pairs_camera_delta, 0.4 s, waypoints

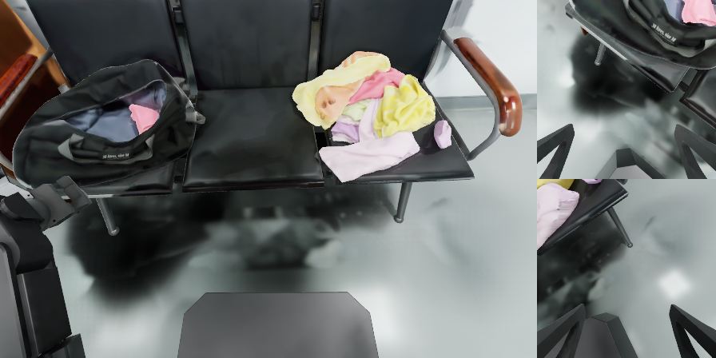R 529 233 395, 20 -19 96, 85 51 -8, 82. L -432 63 493, -29 0 96, 77 -60 23, 99. Base. Camera 695, 0 -51 -86

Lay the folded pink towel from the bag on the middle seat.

R: rotation rx=+0.0 ry=+0.0 rz=+0.0 grip=+1 | L: position x=+0 y=+0 z=+0 rotation rx=+0.1 ry=+0.0 rz=-0.1 | base forward=+20 left=+0 turn_left=+0.0
